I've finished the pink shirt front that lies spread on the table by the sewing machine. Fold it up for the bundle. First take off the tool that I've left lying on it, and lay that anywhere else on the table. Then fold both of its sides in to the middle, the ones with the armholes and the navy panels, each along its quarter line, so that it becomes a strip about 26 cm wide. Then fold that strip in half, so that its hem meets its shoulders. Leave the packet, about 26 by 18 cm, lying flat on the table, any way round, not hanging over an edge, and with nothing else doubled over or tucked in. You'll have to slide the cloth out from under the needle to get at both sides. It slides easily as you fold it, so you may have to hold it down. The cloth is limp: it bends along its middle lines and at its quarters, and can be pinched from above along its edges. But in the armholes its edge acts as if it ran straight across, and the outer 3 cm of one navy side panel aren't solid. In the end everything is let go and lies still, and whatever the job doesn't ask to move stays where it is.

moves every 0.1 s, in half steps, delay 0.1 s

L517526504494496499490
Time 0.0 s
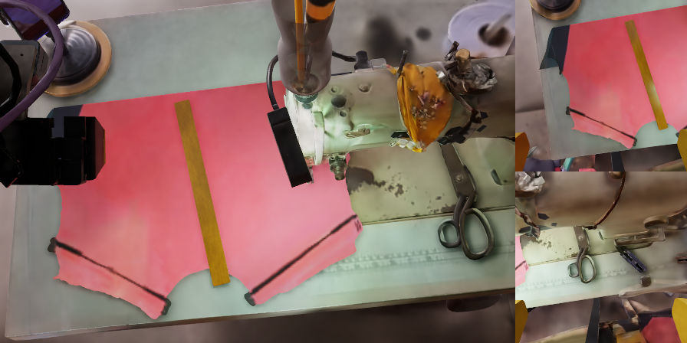C565 R570646318502590545600500495093 L431643323500587549600502497093

L533550506488492497490
L543572509482490498494
L527550509488488499500
L524548513490482499489
L528554517488480499489
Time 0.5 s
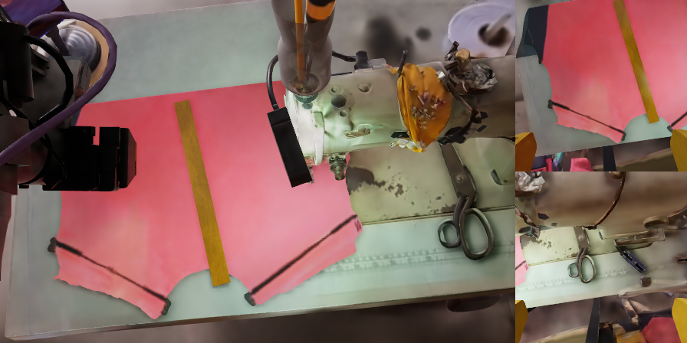C565 R570646318502590545600500495093 L438653323501592540600500498079

L538572516482480500494
L528556513486484500500
L524556513488482499490
L528556513488482499490
L538570514484482500494
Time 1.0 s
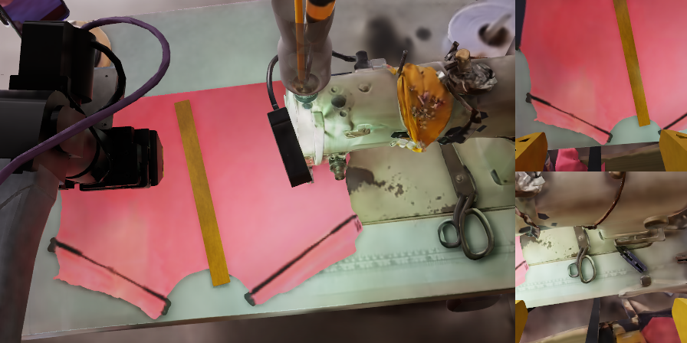C565 R570646318502590545600500495093 L446665325500595530600499504064

L529558511486486502500
L527558511486482502489
L529560511486482502490
L540574512482482500495
L527560505484486500500
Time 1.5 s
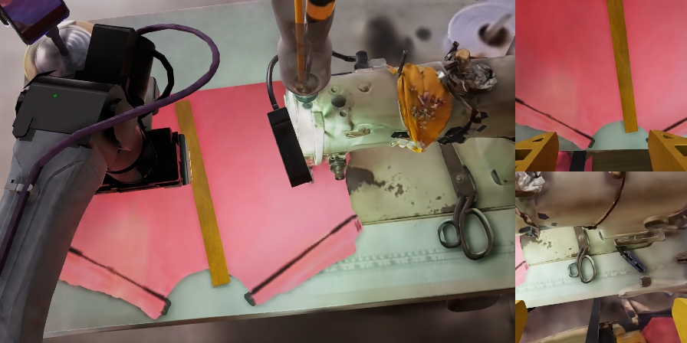C565 R570646318502590545600500495093 L454677327499598519599499511054

L523562504484484500500
L523564504486484500500
L528576503482486500500
L524566499484488500500
L518556498486488500500
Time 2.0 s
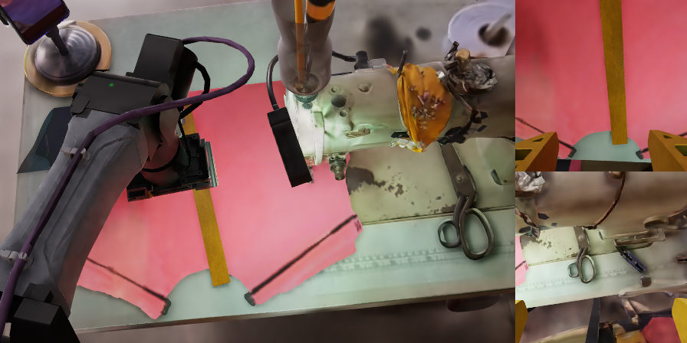C565 R570646318502590545600500495093 L459690329498600509599501517054

L514546496490490497500
L513546494488492497500
L513544490488492497500
L513538490488494497500
L513532489488494497500
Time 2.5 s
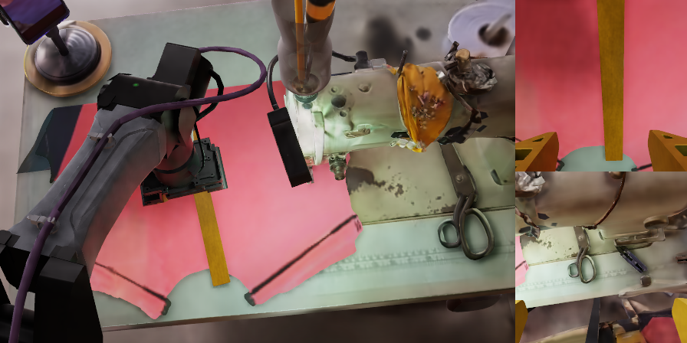C565 R570646318502590545600500495093 L460697330497600506598502522054

L513530489488496497500
L513530487488496497500
L512528485488496497500
L510528483488496497500
L508522483488496497500
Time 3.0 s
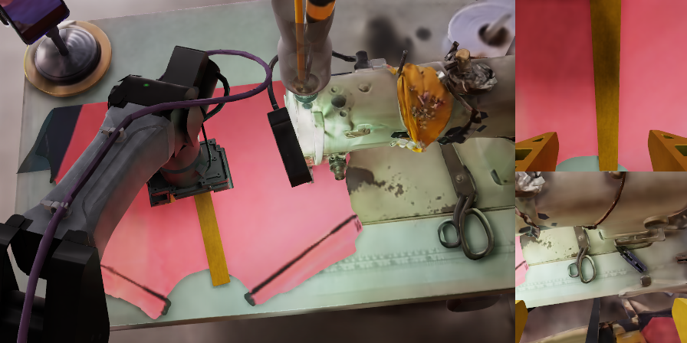C565 R570646318502590545600500495093 L461701331497600505597501523054

L506518483490498497500
L506514483490498497500
L506512481490498497500
L506512481490498499500
L504512481490498499500
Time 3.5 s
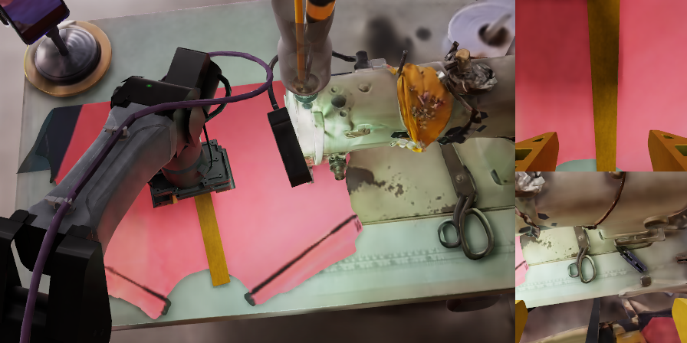C565 R570646318502590545600500495093 L462701331498600505597501524054

L504510481490498499500
L502508484492500499500
L501502488494500501500
L499500488
L497500492
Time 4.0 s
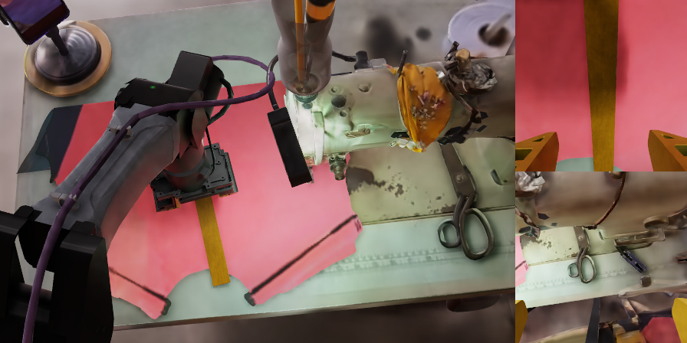C565 R570646318502590545600500495093 L462703330499600502597501524054

L497500494
L498500496
hold
hold
hold
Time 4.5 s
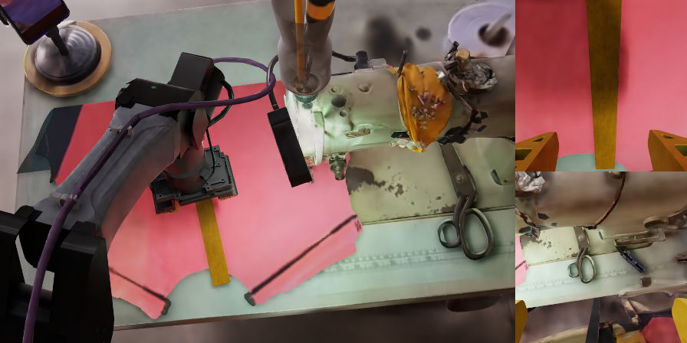C565 R570646318502590545600500495093 L462703329498600500597501524054

hold
L502522500
L504542498
L506550501
L508548513506498497500
L509536523512498497500
L507528527512498497500
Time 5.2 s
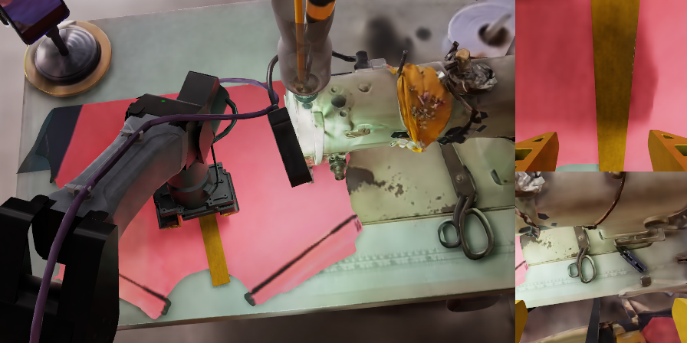C565 R570646318502590545600500495093 L462711325497600495597504524054

L507524525512500497500
L507520523510500497500
L506520519510500497500
L506518519510500497500
L506518519510500497500
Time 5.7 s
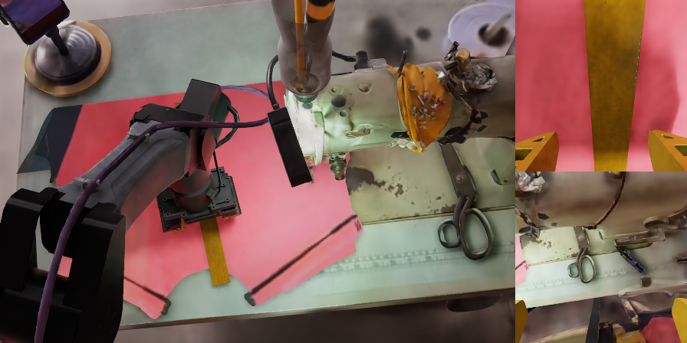C565 R570646318502590544600500495093 L462715326497600497597503524054

L506514519508500497494
L506512519508500497494
L504512518508500499488
L502512518508500499489
L500512516506500501493
